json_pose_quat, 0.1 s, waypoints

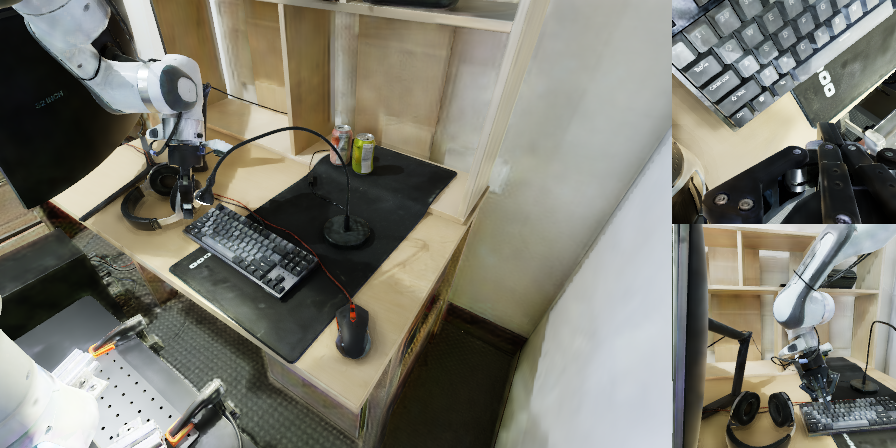R 426 201 98, -41 -26 -87, -47 -76 45, 0. Camera 94 -466 628, 62 44 -65, 58 -82 0
{"arm": {"position": [0.426, 0.201, 0.098], "rotation": [0.194, 0.924, -0.288, -0.163], "gripper": 0.000}}

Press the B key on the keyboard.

{"arm": {"position": [0.443, 0.158, 0.094], "rotation": [0.234, 0.932, -0.186, -0.207]}}
